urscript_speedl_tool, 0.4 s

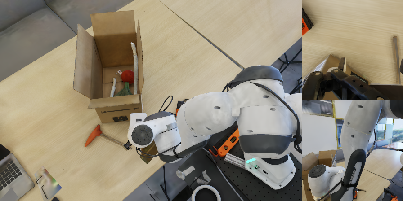R -85 1146 398, -12 94 32, -69 15 -71, 84. Camera 1228, -1 89 45, 100 1 0

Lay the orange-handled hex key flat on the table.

speedl(in_tool([-0.112, 0.073, 0.012, -0.10, -0.08, -0.39]), a=5)
rq_move(1)
